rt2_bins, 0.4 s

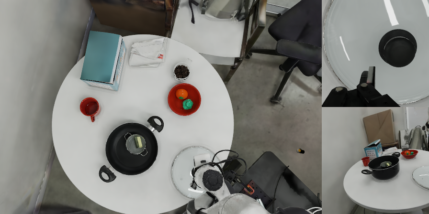R 342 -14 114, 1 0 -100, -17 98 0, 70. Camera 519 52 1471, 11 -11 -99, -70 -71 0

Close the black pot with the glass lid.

0 127 127 111 128 128 128 51
